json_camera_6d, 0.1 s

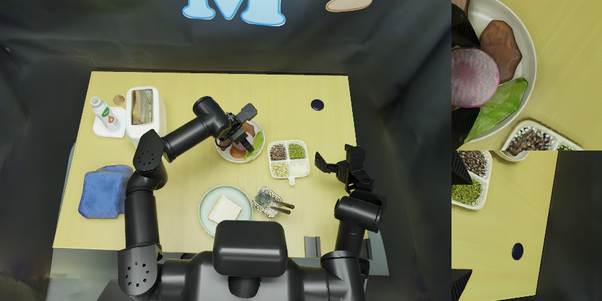R 389 -8 1208, -20 -52 83, 96 -25 8, 108. L 76 -42 1338, 26 19 95, 58 75 -31, 83. Camera 1256, -1 -37 -93
{"right": {"position": [0.389, -0.008, 1.208], "rotation": [-0.166, -0.818, -0.551, 0.965, -0.251, 0.081], "gripper": 0.108}, "left": {"position": [0.076, -0.042, 1.338], "rotation": [0.770, -0.632, -0.089, 0.581, 0.752, -0.311], "gripper": 0.083}}

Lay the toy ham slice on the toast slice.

{"right": {"position": [0.389, -0.008, 1.208], "rotation": [-0.166, -0.818, -0.551, 0.965, -0.251, 0.081], "gripper": 0.108}, "left": {"position": [0.076, -0.042, 1.338], "rotation": [0.770, -0.632, -0.088, 0.581, 0.752, -0.311], "gripper": 0.075}}
